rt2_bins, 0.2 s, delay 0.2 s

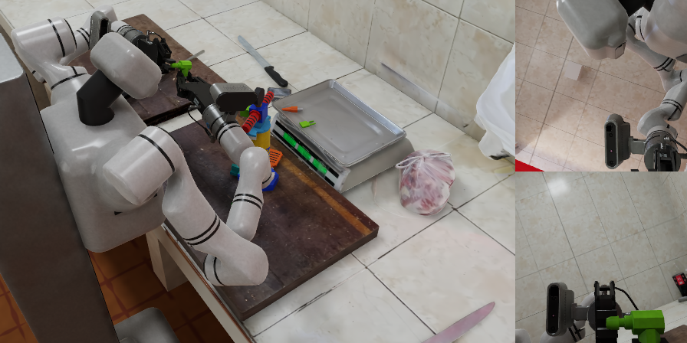R 251 132 324, 6 99 12, 94 -1 -34, 17. L 225 147 357, 5 -99 12, -34 -13 -93, 11. Camera -221 -833 1010, 42 60 -68, 82 -58 0

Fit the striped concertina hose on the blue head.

0 127 128 128 128 128 128 239 128 128 128 128 128 128 148
